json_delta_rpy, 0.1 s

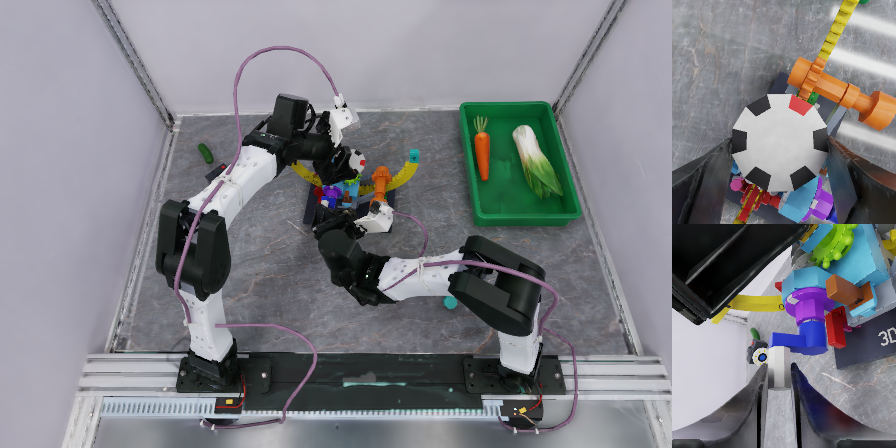R 323 87 154, 99 9 -14, -7 -54 -84, 16. L 429 36 182, 29 -82 -50, -94 -34 2, 70. Camera -149 24 948, 48 4 -88, 1 -100 -4

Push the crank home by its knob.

{"right": {"rotation": {"roll": 0.1, "pitch": 0.0, "yaw": 0.1}, "grip": 0.00}, "left": {"grip": 0.84}}
